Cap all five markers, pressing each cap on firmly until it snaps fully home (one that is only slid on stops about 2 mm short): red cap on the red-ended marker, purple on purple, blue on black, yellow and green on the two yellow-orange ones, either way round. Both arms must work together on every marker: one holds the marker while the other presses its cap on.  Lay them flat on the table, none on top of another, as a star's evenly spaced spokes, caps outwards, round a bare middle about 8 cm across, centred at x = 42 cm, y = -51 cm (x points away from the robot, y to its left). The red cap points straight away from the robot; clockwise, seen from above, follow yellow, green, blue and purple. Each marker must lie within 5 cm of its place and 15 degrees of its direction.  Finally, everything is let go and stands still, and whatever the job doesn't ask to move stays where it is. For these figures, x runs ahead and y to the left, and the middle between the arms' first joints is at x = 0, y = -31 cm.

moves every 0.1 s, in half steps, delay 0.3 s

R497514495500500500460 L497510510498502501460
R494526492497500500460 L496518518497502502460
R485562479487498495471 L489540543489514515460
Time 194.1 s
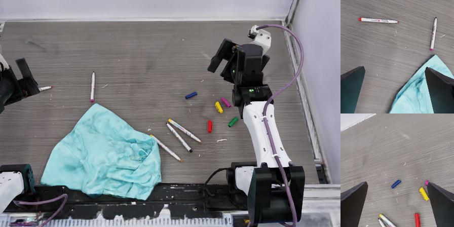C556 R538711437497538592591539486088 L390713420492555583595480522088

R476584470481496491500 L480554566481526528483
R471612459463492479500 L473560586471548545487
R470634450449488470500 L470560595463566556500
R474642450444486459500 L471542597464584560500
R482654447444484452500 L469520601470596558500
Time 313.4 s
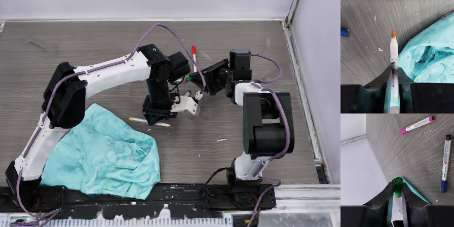C556 R513736445451552570530585457013 L479746412517596477489479403009

R391516516502510503490 L484474560452416495493
R425494509509514506490 L493480535463448497493
R453484509509516506490 L495476511473470497493
R484488512506516505490 L501468487483486497493
R497496510502512503490 L502464479488494496493
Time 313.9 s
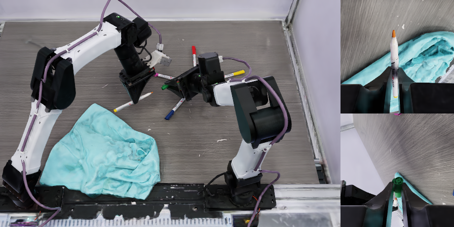C556 R491742443447555564535583457013 L470745431536589472547456424009

R500498507501510504490 L505466479492496496493
R501500504501506504490 L504468482494498495493
R500498503501506504490 L506470484494498495493
L506470484494498495493
L505472487
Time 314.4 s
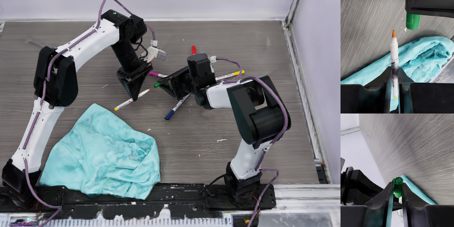C556 R489741445450553568532585457013 L469745431537587469552453429009

R502504499 L503476490
R500508497 L501482494
R501510494 L500486497
R501510494 L502486499
R501508494 L501488502
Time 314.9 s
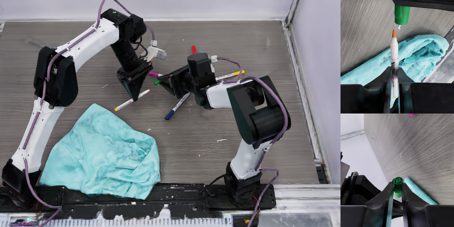C556 R489739446451551570529586458013 L470743429539586465552449431009

R500506497 L501488502
R500504497 L501490502
L501492502
hold
hold
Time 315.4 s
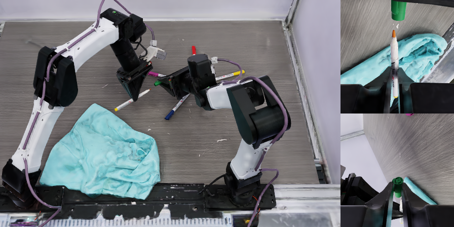C556 R489740446451552570529586457013 L470741429539585466552449431009

L501506502
L501504502
L498504501
L498504501
L498506501
L500506500
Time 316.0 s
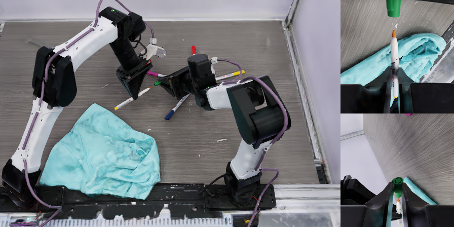C556 R489740446451552570529586457013 L470740429540586467551449431009

L500506500
L500506500
R495502496500498500490 L500506500
R490502493500496500490 L500504500
R485502489500494500490 L500504500
R481502487500492500490 L500504500
R479500488500492500490 L500506500
R478500486500492500490 L499506498
R483500490 L500506500
R488500494 L498506501
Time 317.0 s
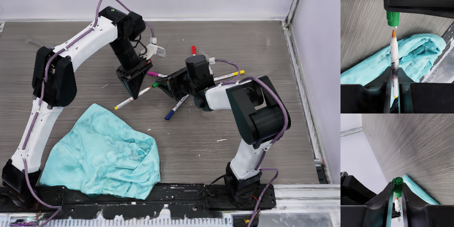C556 R487741444449552568530585458013 L470740430540586467551449431009

R492500496 L502506503
R492500496 L503506505
R492498496 L502506503
R493500497 L502506503
R495500496 L502506503
R495500496 L504504502
R498502497 L504504502
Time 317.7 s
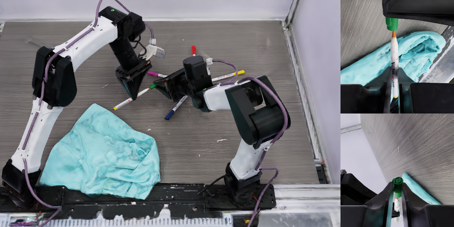C556 R486740443448552568531585458013 L469740429538586466552449431009

hold
R506502501 L498502494
R504502502 L497502492
R504502502 L495502493
R504500502 L497500495
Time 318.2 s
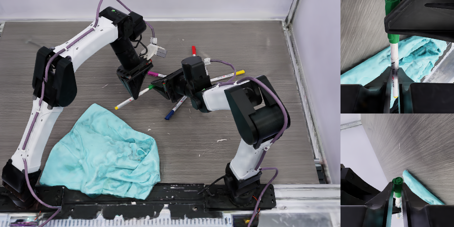C556 R484740442447551567531586459013 L470741430540586468551450430009

R504498502 L498498497
R502498503 L498498497
R502498503 L498498497
R504498502 L498498497
hold
R494498495
R481498487502504499490
R469498478
R462498471
R448494451496492505490 L527494525514502485493
